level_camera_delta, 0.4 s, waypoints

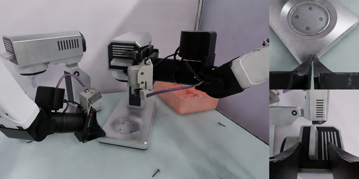R -21 115 468, -95 2 32, -3 -100 -3, 50. L -99 350 468, 74 35 57, 62 -4 -78, 0. Camera 399, 1 38 92, 100 -2 0

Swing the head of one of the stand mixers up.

R490500501501499501501 L494526486489498503500
